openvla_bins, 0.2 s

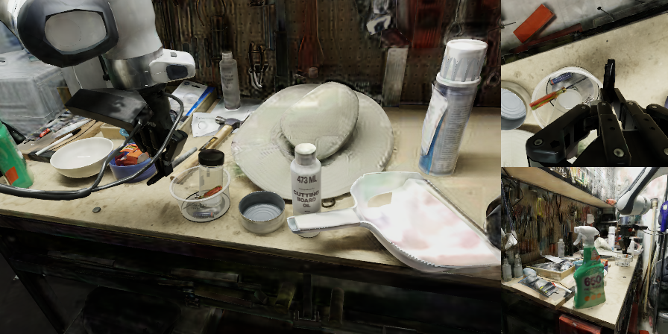R -160 1 642, 8 82 57, -85 -25 47, 12. Camera 449, -8 -83 -56

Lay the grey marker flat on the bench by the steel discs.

112 129 134 131 152 144 0
